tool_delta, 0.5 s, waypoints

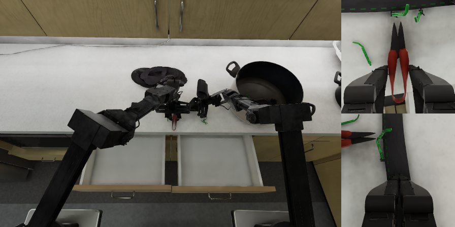R 93 749 430, -74 66 11, 16 0 99, 0. L 26 738 359, 13 99 -2, 99 -14 -9, 24. Camera 766, 1 89 46, 100 -1 0

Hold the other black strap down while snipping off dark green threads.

R494494502502497501500 L498516502500500500501
